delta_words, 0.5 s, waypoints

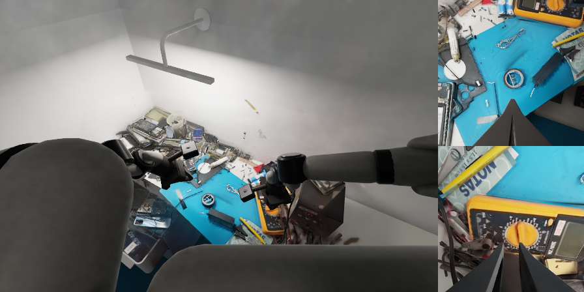R 174 597 314, 6 99 -9, -15 10 98, 16. L -93 506 357, 58 79 19, 31 0 -95, 0. Base. Camera 680, 0 71 70, 100 0 0

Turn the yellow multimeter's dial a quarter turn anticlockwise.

R right 10 up 1 away 14 tipnear 3 ccw 12 tipright 5 close 1 B500500500
